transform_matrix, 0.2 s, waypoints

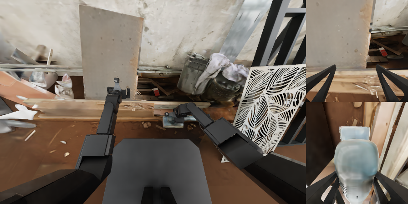R 456 -164 270, 5 0 -100, 100 0 5, 69. L 615 260 436, 85 7 -53, 0 -99 -13, 99. Base. Camera 219 25 939, 50 0 -87, 1 -100 0
right matrix: -0.001 0.999 0.048 0.456 1.000 0.001 0.000 -0.164 0.000 0.048 -0.999 0.270; gripper: 0.069
left matrix: 0.534 0.003 0.846 0.615 -0.106 -0.992 0.070 0.260 0.839 -0.127 -0.529 0.436; gripper: 0.099
base: 0.000 0.000 0.000

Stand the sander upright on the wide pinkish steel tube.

right matrix: -0.001 0.999 0.043 0.465 1.000 0.001 -0.002 -0.167 -0.002 0.043 -0.999 0.265; gripper: 0.027
left matrix: 0.534 0.003 0.845 0.615 -0.106 -0.992 0.070 0.260 0.839 -0.127 -0.530 0.436
